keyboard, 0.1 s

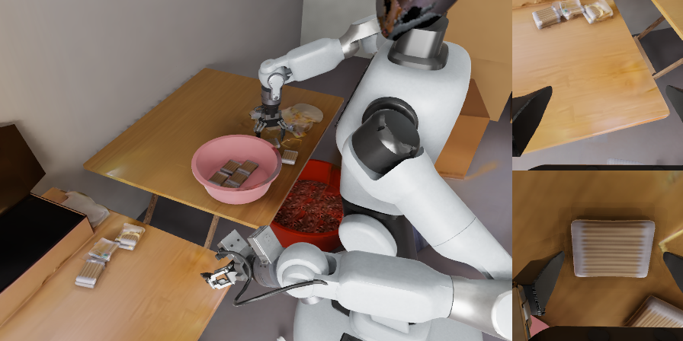R 54 950 1294, 1 100 0, 98 -1 22, 88. L -98 789 593, -63 58 52, 64 0 77, 98. Camera 970, 0 65 76, 100 0 0

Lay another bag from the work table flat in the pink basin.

R> f1 x32
